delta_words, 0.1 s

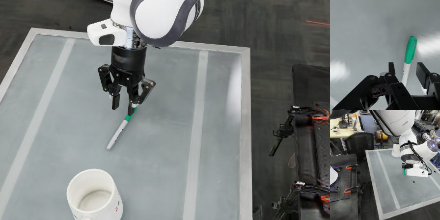R -99 678 518, -14 93 -33, 90 -2 -44, 38. Camera 719, 0 80 60, 100 0 0

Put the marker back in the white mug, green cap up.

R right 3 down 2 near 5 tipnear 3 ccw 1 tipleft 3 close 1
